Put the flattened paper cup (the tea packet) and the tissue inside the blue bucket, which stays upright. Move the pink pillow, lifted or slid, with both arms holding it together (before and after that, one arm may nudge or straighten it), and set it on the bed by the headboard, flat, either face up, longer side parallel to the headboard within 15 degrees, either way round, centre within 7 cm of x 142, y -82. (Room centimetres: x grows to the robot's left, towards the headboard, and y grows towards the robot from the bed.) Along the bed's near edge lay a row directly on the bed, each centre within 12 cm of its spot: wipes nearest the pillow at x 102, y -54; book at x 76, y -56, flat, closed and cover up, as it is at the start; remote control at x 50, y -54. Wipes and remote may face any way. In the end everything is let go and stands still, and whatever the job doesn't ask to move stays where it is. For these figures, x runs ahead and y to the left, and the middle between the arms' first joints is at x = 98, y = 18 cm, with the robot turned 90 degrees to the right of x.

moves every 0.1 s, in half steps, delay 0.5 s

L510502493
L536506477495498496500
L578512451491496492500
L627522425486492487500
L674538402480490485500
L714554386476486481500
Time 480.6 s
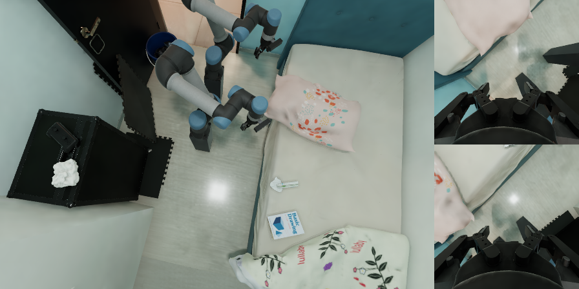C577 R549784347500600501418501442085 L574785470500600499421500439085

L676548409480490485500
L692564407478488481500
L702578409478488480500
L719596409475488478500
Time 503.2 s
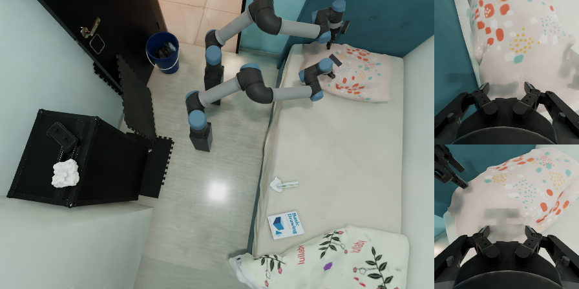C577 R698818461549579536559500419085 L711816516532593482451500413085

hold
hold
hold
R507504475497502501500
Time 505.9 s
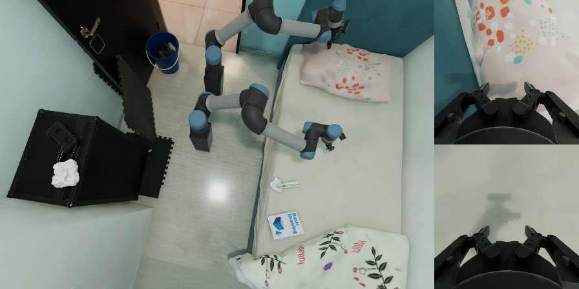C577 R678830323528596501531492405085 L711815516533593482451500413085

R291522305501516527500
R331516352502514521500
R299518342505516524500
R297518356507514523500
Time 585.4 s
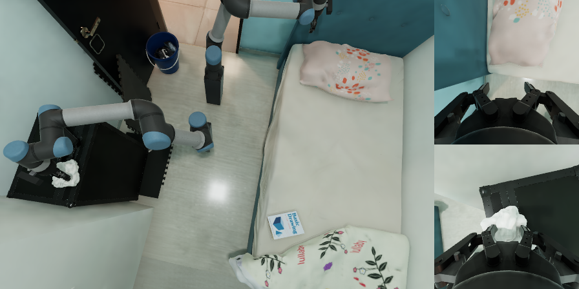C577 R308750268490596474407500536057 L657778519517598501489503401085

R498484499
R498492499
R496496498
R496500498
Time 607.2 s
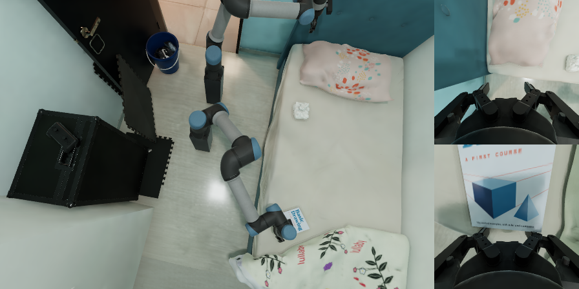C577 R594854190499599489531490405085 L657778519517598501489503401085

R547498512498484499500
R546496514498484499500
R549496517498482499500
R551496518500482500500
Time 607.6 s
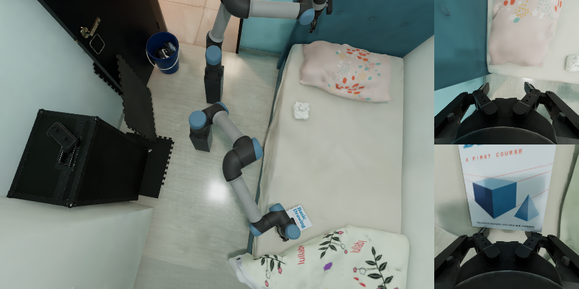C577 R600854191500599490538490408085 L657778519517598501489503401085

R553498519500482500500
R553498519500482500500
R553498519501480498500
R546498516501484498500
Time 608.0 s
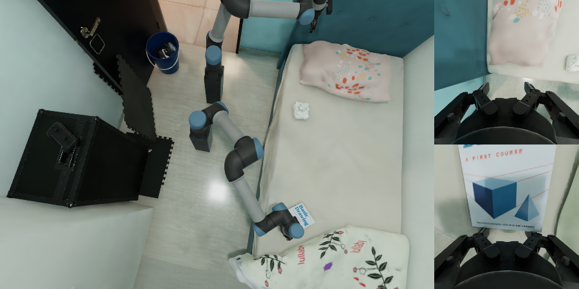C577 R605854192501599489544490411085 L657778519517598501489503401085

R545498517501484498500
R546498520500484500500
R547498523500482500500
R548498525500482500500
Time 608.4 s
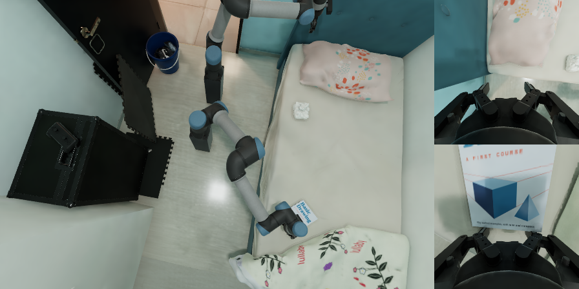C577 R611854194501599489550490414085 L657778519517598501489503401085

R550498526500480500500
R550498526500480500500
R550498526500480500500
R543498521500484500500
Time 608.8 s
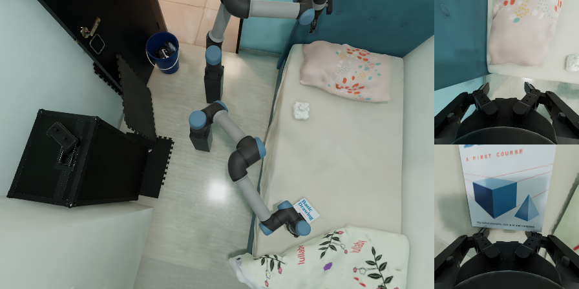C577 R616854195502599490556490417085 L657778519517598501489503401085

R542498523501484498500
R543498526501484498500
R544496528501482498500
R545496531500482500500
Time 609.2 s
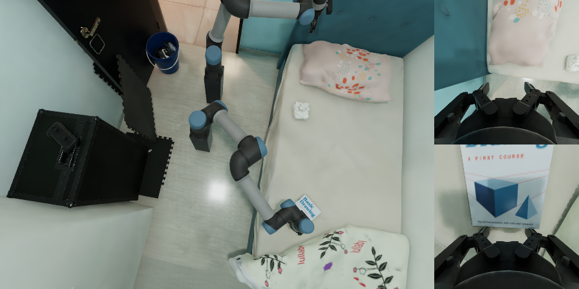C577 R621854198503599490562490422085 L657778519517598501489503401085

R545496531500480500500
R546498534500480500500
R546498534500480500500
R540498528500484500500
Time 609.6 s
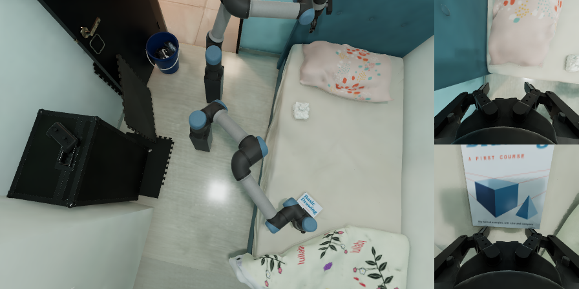C577 R626854200504599490567490426085 L657778519517598501489503401085

R539498530500484500500
R539498530501484498500
R540498533501482498500
R541498536501482498500
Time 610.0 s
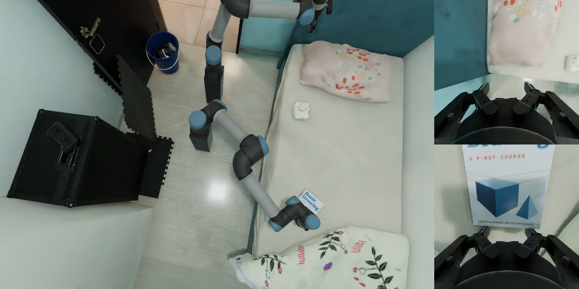C577 R630854204504599491572490432085 L657778519517598501489503401085

R540498537500482500500
R542498538500482500500
R542498538500480500500
R536498533500484500500
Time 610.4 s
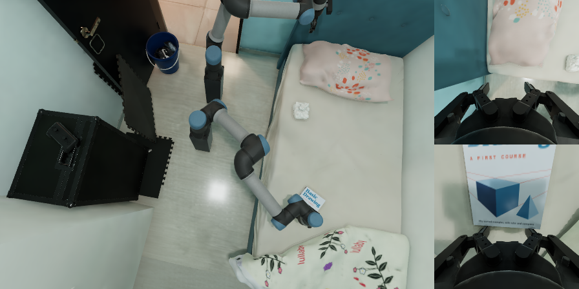C577 R635854207505599491576490436085 L657778519517598501489503401085

R536498533500484500500
R535498535500484500500
R535498539501482498500
R536498542501482498500
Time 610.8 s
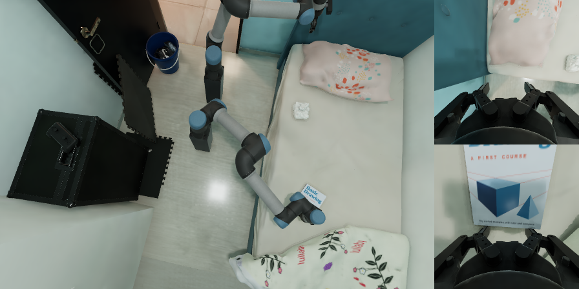C577 R639854211506599491581490442085 L657778519517598501489503401085

R536498542501480498500
R536496542498480499500
R536494542498480499500
R531494538498484499500
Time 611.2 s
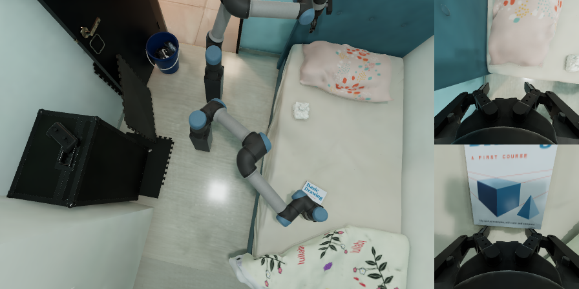C577 R643854214506599492584490447085 L657778519517598501489503401085

R529492539500484500500
R528492541500484500500
R529490543501482498500
R530490546501482498500
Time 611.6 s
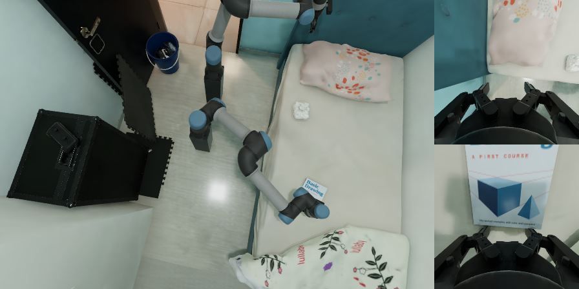C577 R646855219507599492588490454085 L657778519517598501489503401085

R532490547501480498500
R531490549498480499500
R531490549498480499500
R525490542498484499500
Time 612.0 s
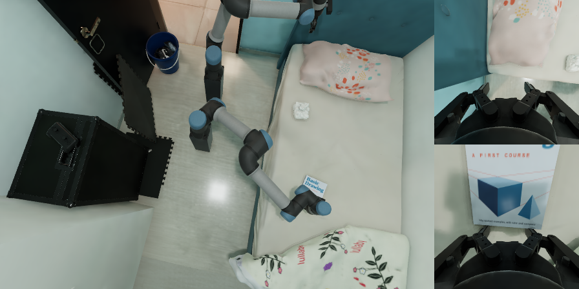C577 R649855223507599493591491460085 L657778519517598501489503401085

R525490542500484500500
R523490543501484498500
R524490545501482498500
R522490549501482498500
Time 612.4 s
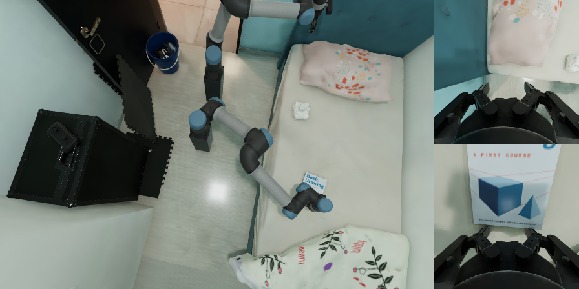C577 R652855228508599494594490467085 L657778519517598501489503401085

R523490552498482499500
R523490552498482499500
R523490552498482499500
R521490546500484500500
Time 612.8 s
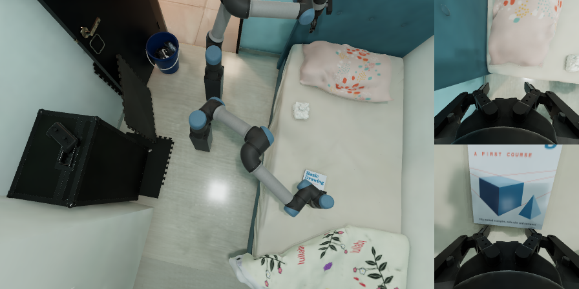C577 R655855232508599494596490473085 L657778519517598501489503401085

R518490547501484498500
R516490548501486498500
R515490550501486498500
R514490552501486498500
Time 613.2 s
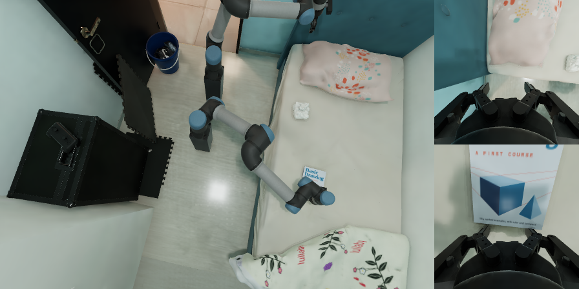C577 R657855238509599494597490480085 L657778519517598501489503401085

R513490554498486499500
R513490556498486499500
R513490556498486499500
R512490553500486500500
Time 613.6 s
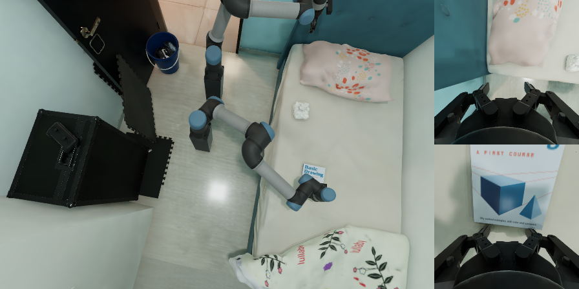C577 R659855243509599495598490486085 L657778519517598501489503401085

R510490552500488500500
R508490552501490498500
R505490553501492498500
R504492554499494497500
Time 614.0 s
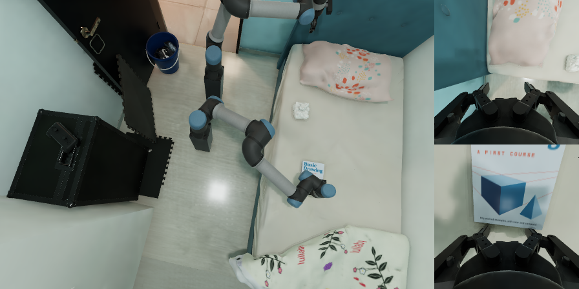C577 R660855249509599496599490491085 L657778519517598501489503401085

R504492556499494497500
R504490556
R504490556500494500500
R503490554
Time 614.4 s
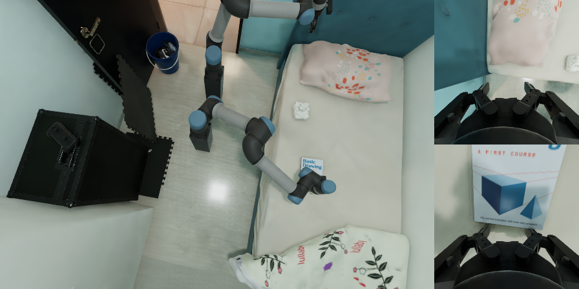C577 R661855254509599496599490495085 L657778519517598501489503401085

R501490553
R501490553
R499492552
R498492554
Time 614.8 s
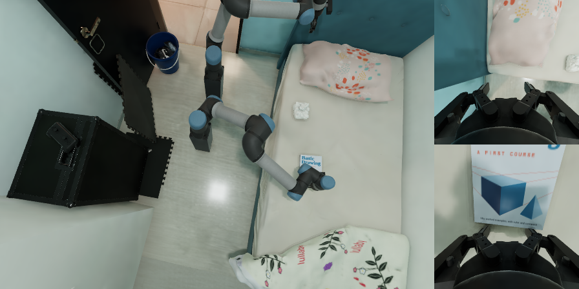C577 R661855260510599496599490497085 L657778519517598501489503401085

R498492554
R497492556
R497492556
R498492554
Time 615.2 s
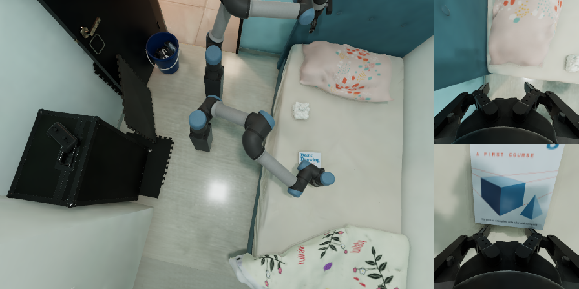C577 R661855266509599497600490499085 L657778519517598501489503401085

R498492554
R498492554
R498492554
R498492554
